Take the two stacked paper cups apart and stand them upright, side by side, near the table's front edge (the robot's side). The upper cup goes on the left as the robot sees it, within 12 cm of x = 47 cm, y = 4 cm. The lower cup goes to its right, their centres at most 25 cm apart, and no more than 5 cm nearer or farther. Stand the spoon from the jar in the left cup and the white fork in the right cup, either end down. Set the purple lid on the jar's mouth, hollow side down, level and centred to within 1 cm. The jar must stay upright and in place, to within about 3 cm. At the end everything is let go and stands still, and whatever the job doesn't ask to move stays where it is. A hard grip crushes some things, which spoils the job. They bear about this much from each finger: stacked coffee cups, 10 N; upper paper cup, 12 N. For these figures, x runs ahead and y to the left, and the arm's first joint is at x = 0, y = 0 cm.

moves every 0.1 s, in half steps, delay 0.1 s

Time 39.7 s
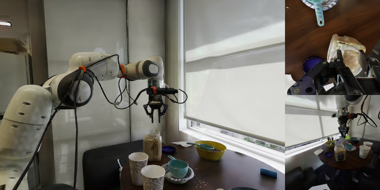C503 R517550465501600493400500492033e434502387

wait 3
R501512497
R505526496500502500500
R507538496
R509548495
R511550494
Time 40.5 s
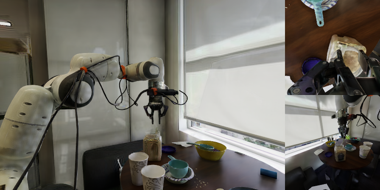C503 R517553465499600492400499492033e434503387

R509548495
R507544496
R504542494
R503530495
R502520493
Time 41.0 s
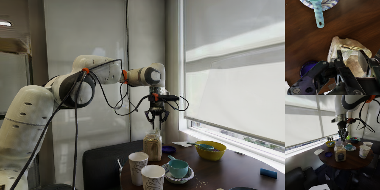C503 R518561465499600491400498492033e435503387

R502510493503504497466
R502506493505504496466
R502506493505504496470
R497506492503502497480
R492506490502502499490
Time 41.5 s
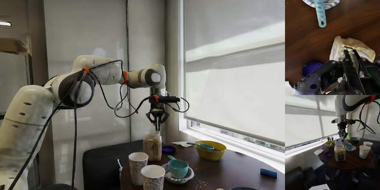C503 R519561465500600493400500492008e434502386

R496506493500502500492
R496506493498502501493
R496506495498502501493
R498506494
R499506496
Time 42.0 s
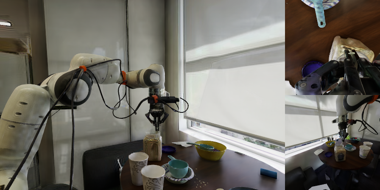C503 R519561465501600494400501493007e433501385

R499506496
R499506496
R500492487
R501478478
R502464470
R502452461
R501440458
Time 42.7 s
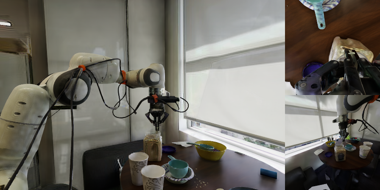C503 R519560462501600493400500495007e432501384

R501430460
R502410468
R501392477502494499493
R501374485502494499493
R502372493502494499493
